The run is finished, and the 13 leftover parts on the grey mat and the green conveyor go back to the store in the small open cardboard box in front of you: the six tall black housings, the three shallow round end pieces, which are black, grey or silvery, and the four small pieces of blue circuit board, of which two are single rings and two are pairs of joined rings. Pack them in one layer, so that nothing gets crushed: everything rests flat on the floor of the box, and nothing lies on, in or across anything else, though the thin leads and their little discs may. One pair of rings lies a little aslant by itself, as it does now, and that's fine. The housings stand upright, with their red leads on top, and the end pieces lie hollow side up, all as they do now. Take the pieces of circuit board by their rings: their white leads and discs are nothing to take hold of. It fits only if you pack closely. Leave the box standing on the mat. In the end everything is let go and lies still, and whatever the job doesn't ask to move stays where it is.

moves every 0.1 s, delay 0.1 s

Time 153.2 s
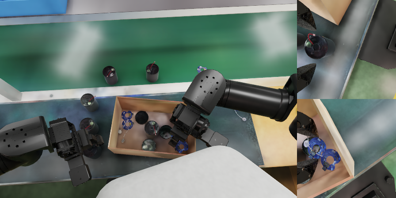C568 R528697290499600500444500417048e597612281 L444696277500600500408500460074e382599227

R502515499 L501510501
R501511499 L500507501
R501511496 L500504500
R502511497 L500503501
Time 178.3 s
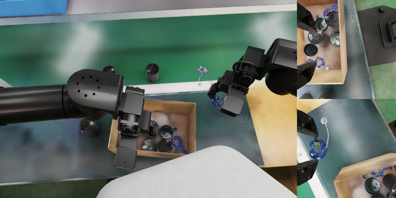C568 R568679320500600499409501541052e626599263 L491670288500600500401500515065e409589271

R487490499501496500500 L484501506
R487490499501496500500 L485501505
R487491499501497500500 L485501505500500500500
R487493499501497500500 L485501505
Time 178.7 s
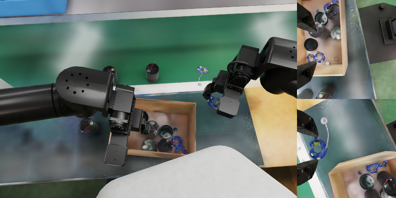C568 R562676319500600500407500536052e625599264 L485671290500600500401500515065e405589268

R485493499500496500500 L484501506
R486494499500497500500 L485501505501500500500
R486495499501497501500 L485501505
R486497499501497500500 L485501505500501500500
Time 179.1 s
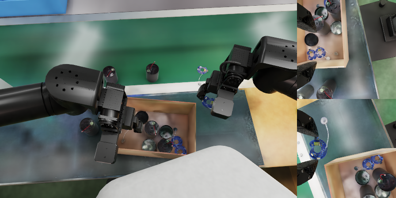C568 R557674318500600500405500532052e622599267 L480672291501600500401501516065e402588265

R486498499501497500500 L485502506e493504493
R486498498500496500500 L485502506e493505492
R486498498500496500500 L485502505
R485498498500497500500 L485501505
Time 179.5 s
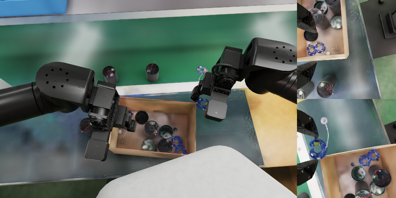C568 R551674317500600500404500527052e620600269 L474673292500600500402501517065e399589262

R487499498500497500500e494495508 L485501505501500500500
R487499498501497500500e494493508 L485501505
R487498498501497500500 L485501505500500500500
R486498498500497500500 L485501505
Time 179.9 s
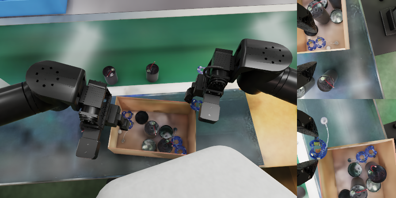C568 R545674315500600500403500523052e617600272 L469674294501600500402501518065e397589259

R486499498500497500500 L485501505500500501500
R486499499501497500500 L485502505
R487499498501497500500 L485502506
R486499498500497500500 L484501505501500500500
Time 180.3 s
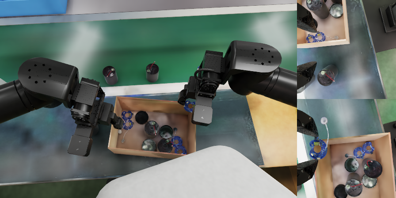C568 R539674314500600500402500519052e614600275 L463675295500600499402500519065e395589258

R486499498500497500500e491494509 L484501505
R487499499500497500500e491493509 L485501505
R488498499 L485501505500500500500
R486499498501498500500 L485501505
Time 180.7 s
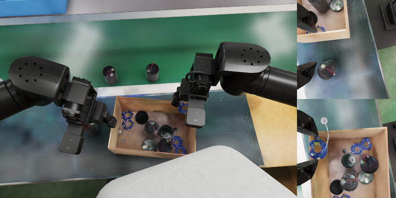C568 R534675313500600500401500515052e610599278 L457676297500600500402500520065e393589255

R486499498501497500500 L484502506e496505494
R486499498500497500500 L485502505501500500500e496505494
R486499498500497500500 L485502505
R488499499e490494508 L487501505500501500500
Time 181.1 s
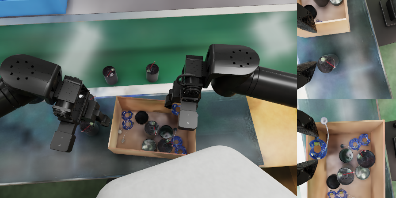C568 R528675311499600500401499511052e606600280 L452677298500600500402500521065e392590253

R493499500501499499500e494491506 L491500504
R499498502 L492500503
R500498501 L491501503
R500498501 L489501504
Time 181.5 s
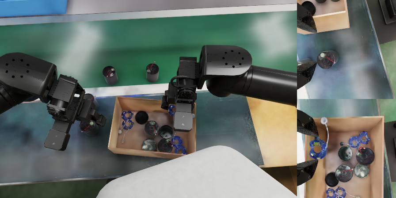C568 R525675311501600500400501509052e604598282 L448678299500600500403500522065e391590252

R500498501 L491501504
R500498501 L492501504
R500499501e500492502 L492501503
Re500491502 L492501503
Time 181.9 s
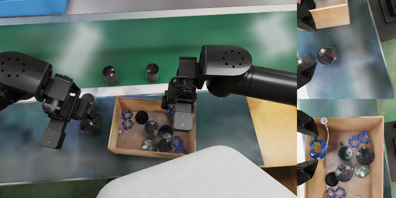C568 R525675311500600500400500509052e604598282 L445678300500600500403500522065e391590252

L493500502
L494500502500500500500
L495500502
L495500503
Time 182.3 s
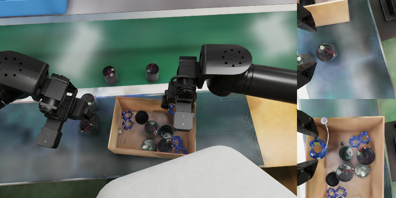C568 R525675311500600501400500509052e604596283 L442679300500600499403500522065e391590251

L496500502
L496500502
L497500502
Re500493502 L497500502
